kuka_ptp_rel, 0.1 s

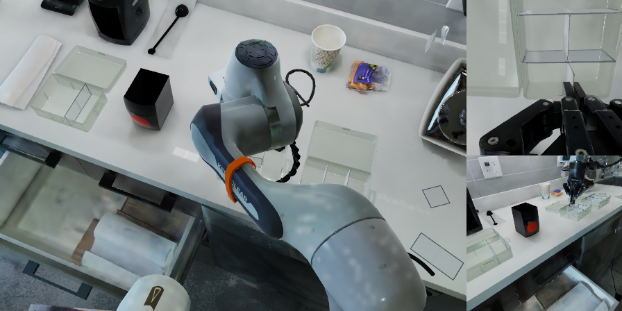R joints 73 -59 -82 -135 -58 112 -56, 464 -108 92, 4 11 -99, -99 17 -3, 1. Camera -1 -151 962, 45 4 -89, 9 -100 0

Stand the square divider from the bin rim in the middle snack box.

PTP_REL {A1 -0.07, A2 -0.04, A3 0.00, A4 -0.04, A5 -0.04, A6 0.00, A7 0.00}
GRIP(0.0)
